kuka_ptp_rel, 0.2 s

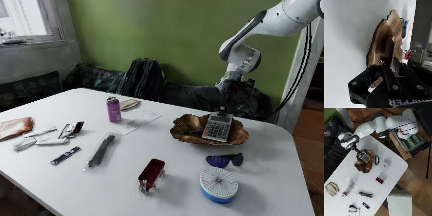R joints -13 57 -11 -75 48 88 -60, 597 -49 80, -26 76 -60, -19 57 80, 19. Camera 253 569 431, 71 -57 -43, -64 -77 -3

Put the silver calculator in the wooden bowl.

PTP_REL {A1 -0.13, A2 -0.09, A3 -0.05, A4 -0.06, A5 0.08, A6 -0.17, A7 -0.05}
GRIP(26.4)
